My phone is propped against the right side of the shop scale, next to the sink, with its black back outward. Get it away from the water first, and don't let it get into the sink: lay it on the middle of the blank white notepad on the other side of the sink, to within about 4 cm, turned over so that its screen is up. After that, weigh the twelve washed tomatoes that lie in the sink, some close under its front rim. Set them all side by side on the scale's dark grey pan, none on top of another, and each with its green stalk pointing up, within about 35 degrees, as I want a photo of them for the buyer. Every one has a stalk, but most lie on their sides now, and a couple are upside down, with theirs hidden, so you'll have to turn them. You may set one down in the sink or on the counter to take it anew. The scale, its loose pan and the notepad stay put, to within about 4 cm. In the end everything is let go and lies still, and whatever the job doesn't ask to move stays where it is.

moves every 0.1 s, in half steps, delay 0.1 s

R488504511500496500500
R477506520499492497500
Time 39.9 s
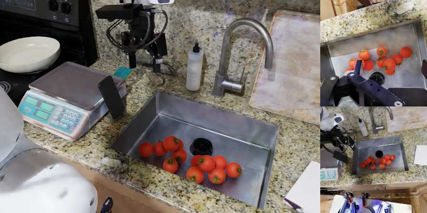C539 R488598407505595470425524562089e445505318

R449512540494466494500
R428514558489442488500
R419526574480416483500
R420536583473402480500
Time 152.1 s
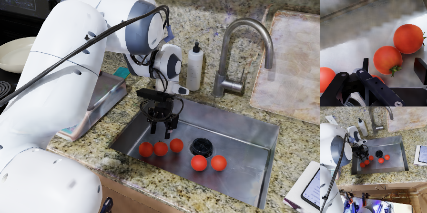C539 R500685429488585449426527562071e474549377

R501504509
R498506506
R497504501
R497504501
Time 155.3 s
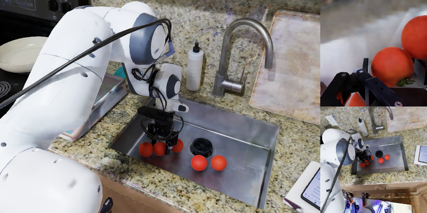C539 R499702423488586450425525561071e476557380

hold
hold
hold
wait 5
R502502501499502497460
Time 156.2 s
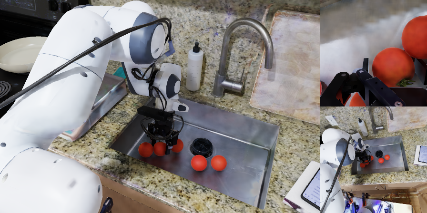C539 R500702423488586450425525561071e476556380

R501502503499502497460
R499502502498500499460
R499502502500500500460
R500502500500500500460
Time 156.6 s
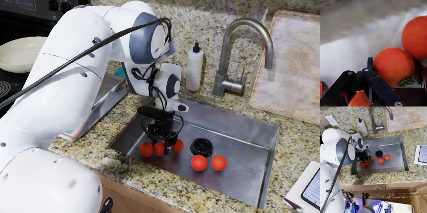C539 R500702423488586450425526561058e476556379

R500504500500500500460
R500502500
R500502500
R500502500
R500502500
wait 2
R499496504
R498488506
R495454515
R491420527
R485366539503496503490
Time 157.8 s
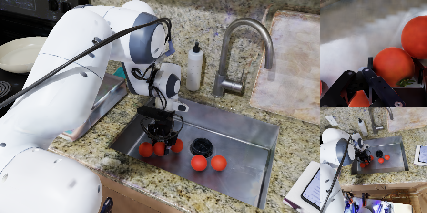C539 R499699425488586451425525561058e475553378

R481318546504492508490
R474288546513480517490
R467276542522468528490
R451286526534454538490
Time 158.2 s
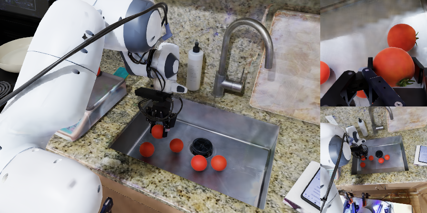C539 R497677434489589455420519557058e473544373

R436300508541446547490
R403324493547438549490
R376344487552434547490
R350370488556432542490
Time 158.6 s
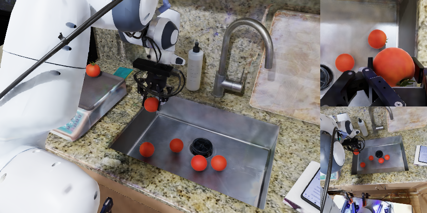C539 R484649440477594473405485529058e469526359

R334388492558434536490
R326406491560434530490
R325416493561436526490
R329424494565436521490
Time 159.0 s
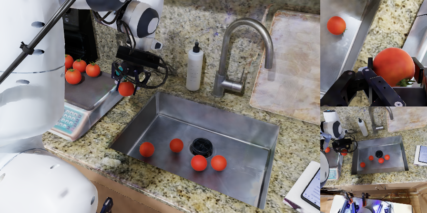C539 R461638443468594488406468495058e461516348

R332430497566438517490
R334442500565440513490
R332452504565442509490
R334484506556452504490
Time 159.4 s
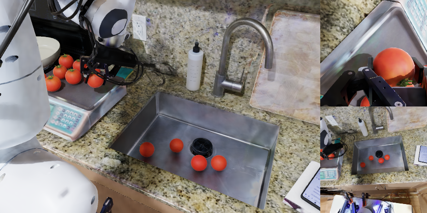C539 R430630446459591508418467453058e451510339

R337510508546462502490
R382546505532476500490
R429570504519486500490
R472570508512494502490
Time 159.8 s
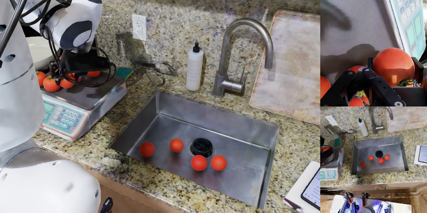C539 R412634445458590516424476439058e447510338

R496560511508498503490
R503538516505498504490
R501518515505498504490
R499502515505498504490
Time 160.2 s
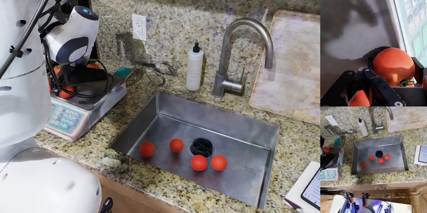C539 R411642445458589516425476439058e449512343

R499500515506498502490
R499500515506498502490
R499500515506498502490
R499500515506498502490
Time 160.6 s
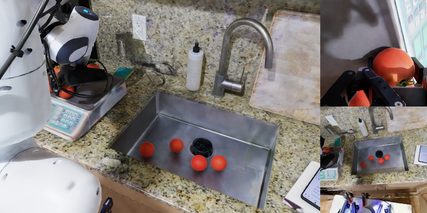C539 R411642445458589516425476439058e449512343

R498500512
R499502510
R497502508
R498502506
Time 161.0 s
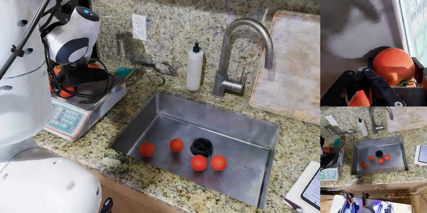C539 R411642446458589518425477438058e449512344

hold
hold
hold
hold
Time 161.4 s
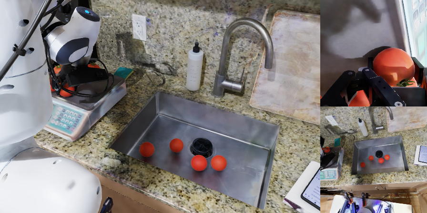C539 R411642447457589518425477438058e449512344

hold
R499500497499500502520
R499500497499500502520
R501494498500500500520
R505484497500500500513
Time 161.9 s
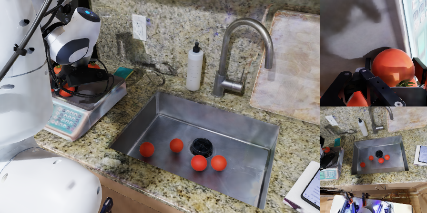C539 R411643447457588518426476438074e449513344

R524448497
R542414495
R597406475497498497500
R643408455492496493500
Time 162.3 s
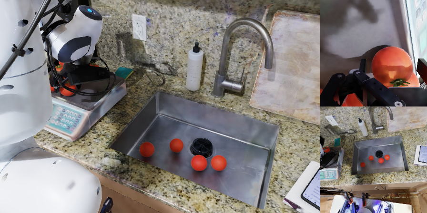C539 R415638448456588519425476438078e449512342

R683440436484490486500
R700472425477486480500
R698504422472484476500
R691524426468482475500
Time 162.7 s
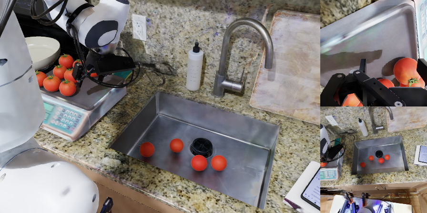C539 R447634440464593509426478436078e453510337

R679548435468482475500
R672568445466482476500
R654600456466482476500
R640626464464484475500
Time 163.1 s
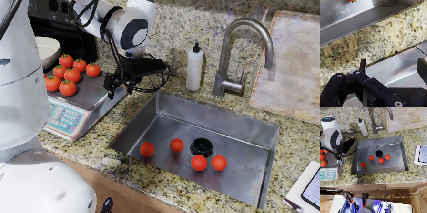C539 R470643433475597495430478432078e459513342

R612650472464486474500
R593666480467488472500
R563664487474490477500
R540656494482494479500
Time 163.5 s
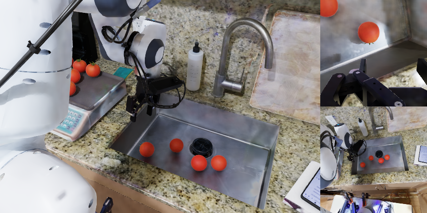C539 R484671427488597477434475429078e470525357

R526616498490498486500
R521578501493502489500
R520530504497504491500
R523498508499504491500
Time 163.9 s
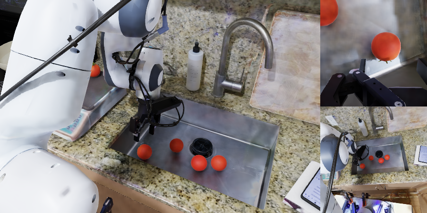C539 R484687426490596473434473429078e474534366

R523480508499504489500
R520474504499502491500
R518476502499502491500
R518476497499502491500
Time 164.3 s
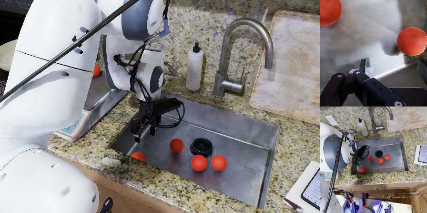C539 R485687428491596474434474429078e474535367

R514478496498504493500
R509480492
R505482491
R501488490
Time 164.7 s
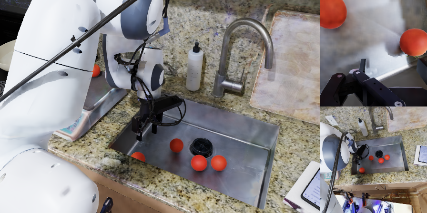C539 R487685428494596474432477430078e474535366

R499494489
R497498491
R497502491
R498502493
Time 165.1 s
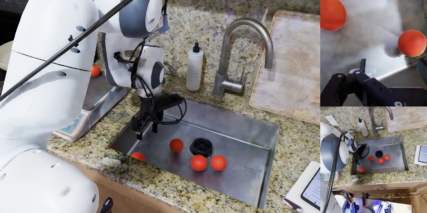C539 R487684427494596473432476431078e474534366

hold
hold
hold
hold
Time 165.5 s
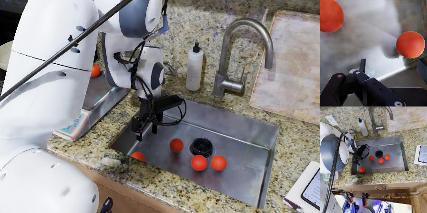C539 R487684427494596473432476431078e473533365

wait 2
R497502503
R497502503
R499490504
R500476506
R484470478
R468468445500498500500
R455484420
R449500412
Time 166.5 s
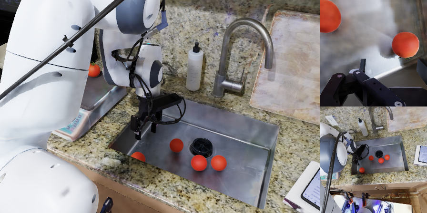C539 R484681422494596472433475430078e472530363

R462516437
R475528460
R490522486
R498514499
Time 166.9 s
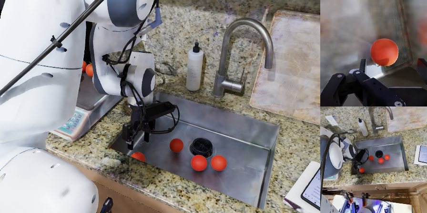C539 R479684413494596472433475430078e471527360

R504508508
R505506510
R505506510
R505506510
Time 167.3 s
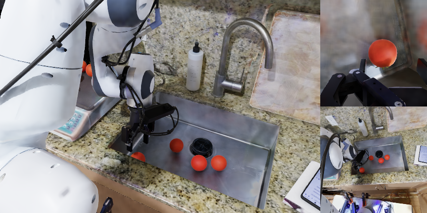C539 R479684413494596472433475430078e471527360

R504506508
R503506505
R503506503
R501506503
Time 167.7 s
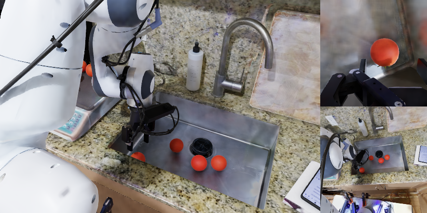C539 R479684414494596473432476430078e471527360

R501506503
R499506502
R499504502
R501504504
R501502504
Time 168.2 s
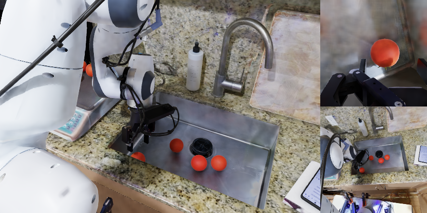C539 R479685414494596473432476430078e471527360

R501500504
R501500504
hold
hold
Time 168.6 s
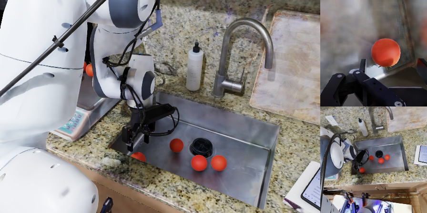C539 R479685414494596473432476430078e471528361

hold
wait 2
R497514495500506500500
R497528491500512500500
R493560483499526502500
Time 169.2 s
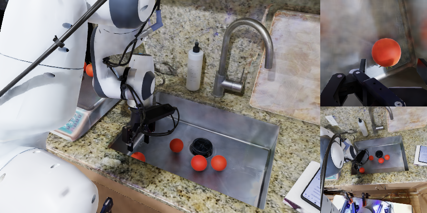C539 R479686414494596473431476432078e472529362

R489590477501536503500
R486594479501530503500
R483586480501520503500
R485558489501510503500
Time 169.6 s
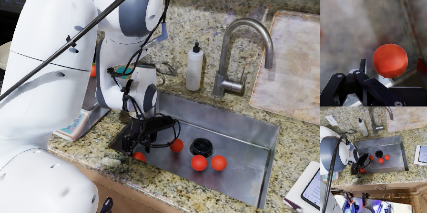C539 R479698410490596474423476441078e475534366

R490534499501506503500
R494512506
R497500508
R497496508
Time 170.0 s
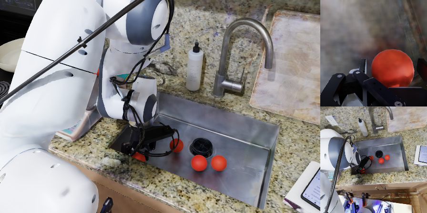C539 R478702409489596474422476442078e476538368

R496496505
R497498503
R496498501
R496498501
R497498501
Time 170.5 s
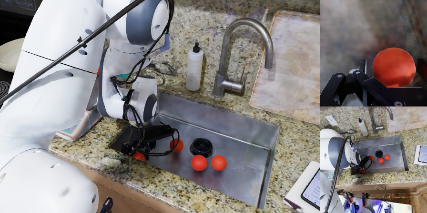C539 R477702410489596474422476443078e476538368

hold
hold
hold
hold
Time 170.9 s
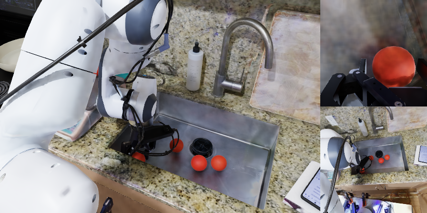C539 R477702410489596475421476444078e476538369

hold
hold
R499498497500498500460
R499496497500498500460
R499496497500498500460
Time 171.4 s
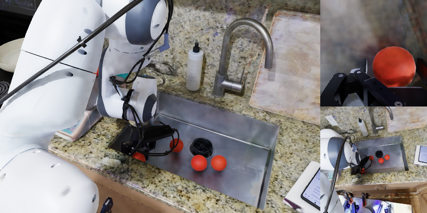C539 R477702410489596475421476443062e476538369

R501496498500500500460
R501496498500500500460
R501496498500500500460
R501498498500500500460
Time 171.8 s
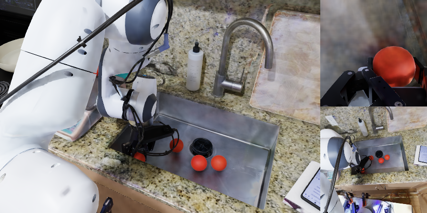C539 R477702410489596475421476443058e476538368

R501498498
R501498498
R501498498
R501498498
R499498497
hold
R500490500
R501484503
R508450509
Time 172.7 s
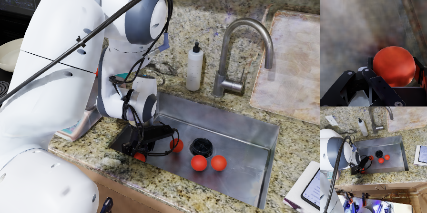C539 R478701410489596475421476443058e475536367

R512418515
R514368515
R515328513
R511302506
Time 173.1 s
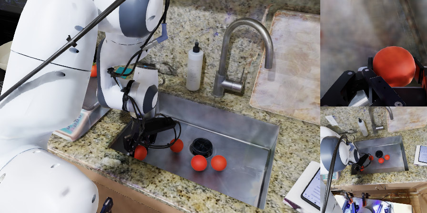C539 R480689414489596476421477443058e472530361

R505292497499498504490
R489294494506494515490
R478300495514490528490
R460322506524482544490
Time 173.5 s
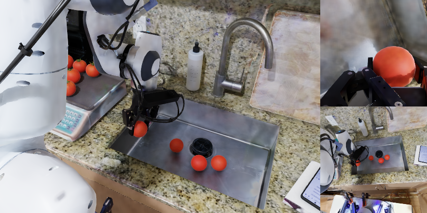C539 R479659417483596479424474441058e465516346

R450340517532478555490
R429374538539474561490
R412400555544472563490
R395428577546472564490
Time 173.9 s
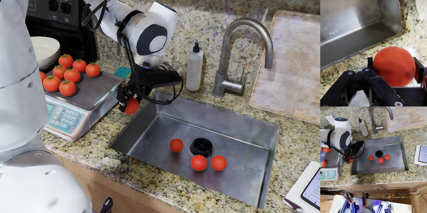C539 R469637421458590494439467428058e458510335

R385444593548472564490
R381458606550474565490
R381470617552474566490
R383480624557476565490
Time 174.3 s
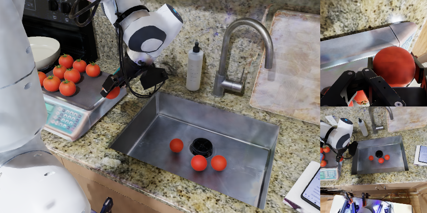C539 R451630432433574510458474413058e460511337

R386486629558476566490
R389498634558480566490
R390504641557482563490
R418532620544486550490
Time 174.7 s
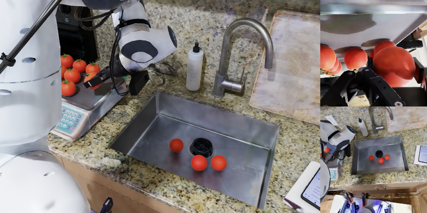C539 R431630449414546520474493404058e469519348

R445554598531490540490
R472556571518494527490
R491550554511498518490
R498530544506500513490
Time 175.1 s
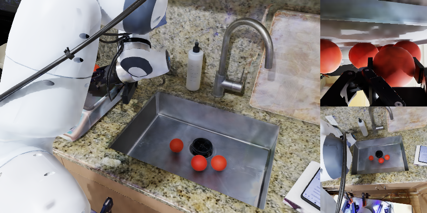C539 R425638455408534521478499403058e477527357

R500514538506500508490
R501504534504500506490
R501504528
R500504525
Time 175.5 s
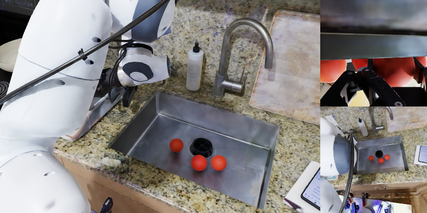C539 R425639456408533521477499403058e479531360

R500504525
R500504525
R501504523
R499504516
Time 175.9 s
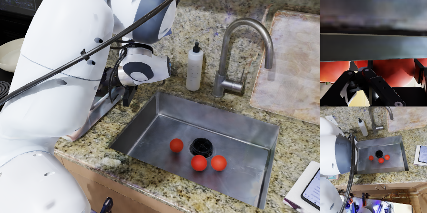C539 R425639459408531522477500403058e480532360

R499504508
R500506500
R502506494
R503504492
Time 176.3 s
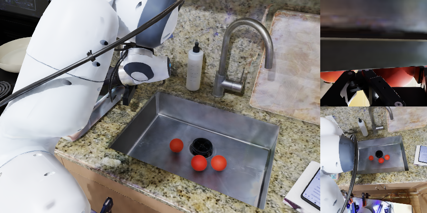C539 R425640461407530522477501403058e481534362

R503504492
R503504492
R503504492
R503504492
R503504492
R503504492
R503502492498500499520
R503500492498500499520
R507494492498500499520
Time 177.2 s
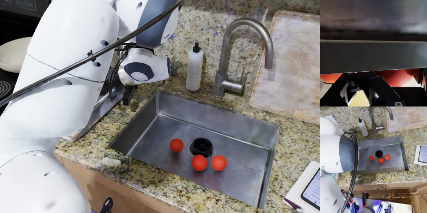C539 R425640460407531521478501402065e481534362

R508484494498502499513
R527450494
R546418488
R591406467497502497500
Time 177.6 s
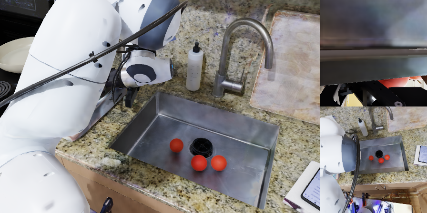C539 R429640459407531521478499403078e482533360

R631404448494502492500
R660436431489502482500
R669470421485504476500
R661504420481506468500
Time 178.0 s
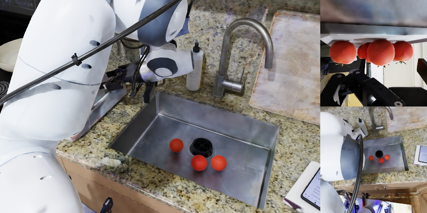C539 R452635451410539520477497403078e484529353

R651524425478506465500
R643538431476508465500
R640544439476508463500
R647550450478510459500
